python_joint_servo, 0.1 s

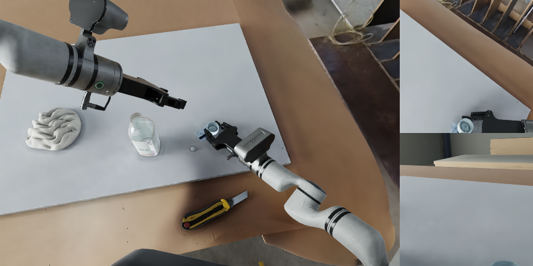R joints 39 109 -143 -49 -159 18 208, 477 35 46, 60 72 -35, 76 -65 -1, 36. L joints -43 -54 102 101 80 66 -197, 406 128 289, 37 -53 -76, -53 -80 29, 54. Camera 128 17 708, 44 8 -89, 17 -99 0
right.servo_j([0.679, 1.899, -2.490, -0.853, -2.778, 0.308, 3.635])
right.gripper.move(0.036)
left.servo_j([-0.750, -0.946, 1.778, 1.764, 1.399, 1.154, -3.436])
left.gripper.move(0.054)

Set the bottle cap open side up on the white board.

right.servo_j([0.687, 1.919, -2.493, -0.815, -2.784, 0.337, 3.632])
right.gripper.move(0.022)
left.gripper.move(0.056)
